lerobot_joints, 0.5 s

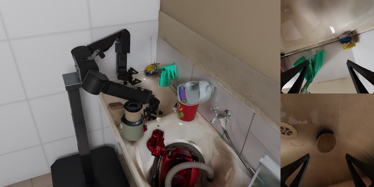R joints -57 -5 109 -33 -106 -46 76, 414 -52 88, -45 -15 -88, -6 -98 20, 95. L joints -81 -163 16 114 -13 -39 -80, 450 226 331, 94 0 -34, 10 95 29, 99. Camera -212 -1445 1393, 31 76 -56, 93 -38 0
{"right_j1.pos": -56.6, "right_j2.pos": -5.2, "right_j3.pos": 109.3, "right_j4.pos": -32.9, "right_j5.pos": -105.7, "right_j6.pos": -46.2, "right_j7.pos": 75.7, "right_grip.pos": 95, "left_j1.pos": -80.8, "left_j2.pos": -163.5, "left_j3.pos": 15.9, "left_j4.pos": 114.2, "left_j5.pos": -12.6, "left_j6.pos": -38.6, "left_j7.pos": -79.6, "left_grip.pos": 99}

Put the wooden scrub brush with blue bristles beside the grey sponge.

{"right_j1.pos": -50.5, "right_j2.pos": -3.1, "right_j3.pos": 104.7, "right_j4.pos": -35.9, "right_j5.pos": -106.8, "right_j6.pos": -49.0, "right_j7.pos": 61.7, "right_grip.pos": 96, "left_j1.pos": -81.2, "left_j2.pos": -163.5, "left_j3.pos": 16.0, "left_j4.pos": 114.1, "left_j5.pos": -12.6, "left_j6.pos": -38.6, "left_j7.pos": -79.9, "left_grip.pos": 99}
